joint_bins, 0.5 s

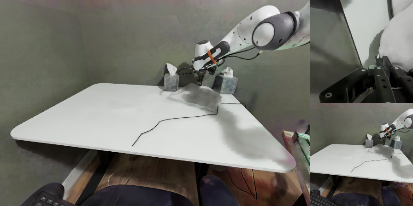R joints -40 69 -6 -52 -17 138 -33, 584 -629 59, 0 -42 -91, -3 91 -42, 9. Camera 351 456 390, 47 -77 -43, -85 -52 1

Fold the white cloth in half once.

127 127 129 126 126 129 129 0
